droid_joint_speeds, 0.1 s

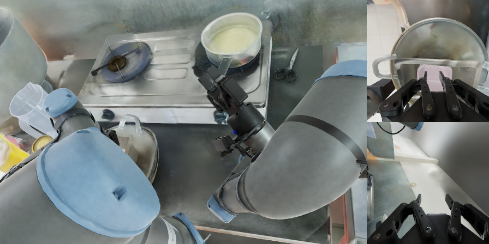R joints -31 -140 -104 102 84 -94, 469 162 345, 49 62 62, -36 -50 79, 69. L joints -43 -83 -135 -52 92 -43, 335 486 99, -2 3 -100, 100 -1 -2, 36. Camera 11 -23 843, 51 34 -79, 20 -94 -27

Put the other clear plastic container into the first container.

[0.00, 0.00, 0.00, 0.00, 0.00, 0.00, 0.21, -0.01, -0.02, -0.02, 0.04, 0.00, -0.01, 0.58]
